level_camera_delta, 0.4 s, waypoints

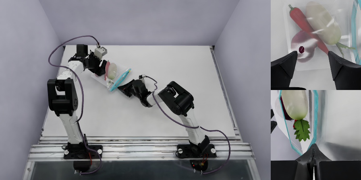R -97 938 565, -63 38 68, 35 92 -19, 0. L -219 863 656, 45 71 54, 77 -1 -64, 65. Camera 967, 0 86 50, 100 0 0

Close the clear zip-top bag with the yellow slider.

R484503510500499500500 L500504495497499500501
